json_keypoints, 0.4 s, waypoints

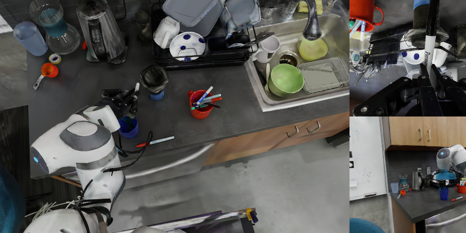R 476 34 207, 60 -63 -50, 72 70 -2, 10. Camera 99 -11 932, 36 -8 -93, -20 -98 1
{"arm": {"points": [404.5, 110.0, 266.4, 465.2, 23.8, 207.1, 487.1, 44.9, 206.5]}}

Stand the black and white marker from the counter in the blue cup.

{"arm": {"points": [389.9, 130.8, 225.7, 456.3, 50.3, 165.5, 470.7, 64.7, 165.6]}}
